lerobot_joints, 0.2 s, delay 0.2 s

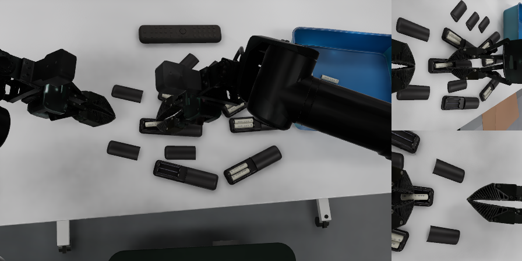R joints -68 -6 86 -68 -31 44 37, 462 153 29, 0 49 -87, 100 1 0, 9. L joints -45 46 -49 -52 17 -19 -81, 466 262 53, -6 -73 -68, -100 8 0, 0. Camera 161 220 872, 31 -16 -94, -6 -99 14
{"right_j1.pos": -67.9, "right_j2.pos": -5.9, "right_j3.pos": 85.7, "right_j4.pos": -68.4, "right_j5.pos": -31.4, "right_j6.pos": 43.8, "right_j7.pos": 37.3, "right_grip.pos": 10, "left_j1.pos": -44.7, "left_j2.pos": 46.1, "left_j3.pos": -48.6, "left_j4.pos": -51.6, "left_j5.pos": 17.1, "left_j6.pos": -19.0, "left_j7.pos": -81.1, "left_grip.pos": 0}

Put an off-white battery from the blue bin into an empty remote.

{"right_j1.pos": -60.2, "right_j2.pos": -15.1, "right_j3.pos": 80.0, "right_j4.pos": -73.7, "right_j5.pos": -33.8, "right_j6.pos": 30.7, "right_j7.pos": 32.5, "right_grip.pos": 4, "left_j1.pos": -44.7, "left_j2.pos": 46.1, "left_j3.pos": -48.6, "left_j4.pos": -51.6, "left_j5.pos": 17.1, "left_j6.pos": -19.0, "left_j7.pos": -81.1, "left_grip.pos": 0}
